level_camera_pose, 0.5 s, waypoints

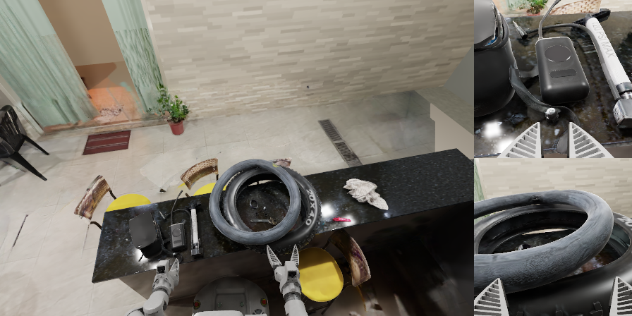R 200 1113 421, -1 35 94, 100 0 1, 119. L -334 1208 386, -9 68 73, 99 0 11, 28. Camera 1269, -1 75 67, 100 1 0
R550778355499535594600500501119 L417802347491568573599500511028

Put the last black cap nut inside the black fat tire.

L414812358491568573599500511029
